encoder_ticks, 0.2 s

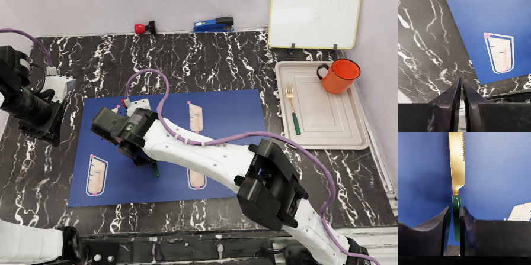R joints 64 138 124 -61 18 45, 252 138 49, 40 8 -91, 28 -96 3, 12. L joints 13 90 74 -65 4 27, 267 369 120, 15 -5 -99, -26 -97 1, 0. Camera 2 -1 702, 44 2 -90, 2 -100 -1
2774,3614,3461,1351,2257,2557,12,2195,3076,2891,1307,2096,2351,0

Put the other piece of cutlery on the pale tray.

2732,3499,3316,1409,2250,2525,0,2195,3076,2891,1307,2096,2351,0
